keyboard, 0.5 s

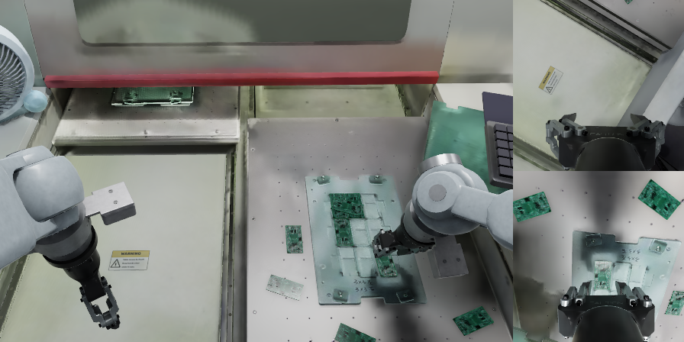R 258 758 429, -3 96 26, -99 0 -11, 46. L -244 678 296, 0 100 0, 51 0 -86, 100. Camera 857, 0 76 65, 100 0 0

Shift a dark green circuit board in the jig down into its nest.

R> f2 s1 x1
